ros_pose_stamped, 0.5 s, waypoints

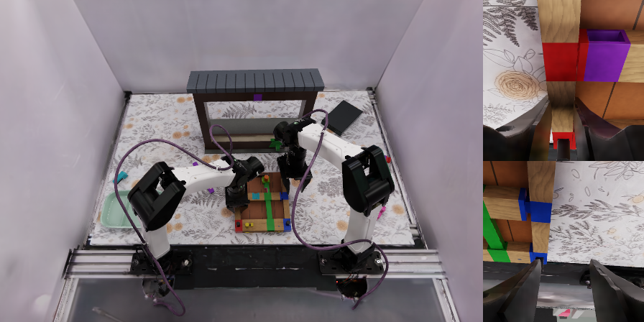R 231 -138 82, -16 0 -99, 12 -99 -2, 45. L 181 59 23, 8 1 -100, 4 -100 0, 20. Camera -179 23 949, 51 2 -86, 0 -100 -2
right_pose: {position: {x: 0.2306, y: -0.1378, z: 0.0822}, orientation: {x: -0.995, y: -0.062, z: 0.080, w: 0.003}}
right_gripper: {position: 0.0449}
left_pose: {position: {x: 0.1810, y: 0.0590, z: 0.0228}, orientation: {x: -0.999, y: -0.021, z: -0.042, w: 0.003}}
left_gripper: {position: 0.0200}

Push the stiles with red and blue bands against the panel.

right_pose: {position: {x: 0.2042, y: -0.1214, z: 0.0702}, orientation: {x: -0.993, y: -0.008, z: 0.117, w: 0.004}}
right_gripper: {position: 0.0459}
left_pose: {position: {x: 0.1801, y: 0.0636, z: 0.0149}, orientation: {x: -0.999, y: -0.020, z: -0.040, w: 0.017}}
left_gripper: {position: 0.0000}
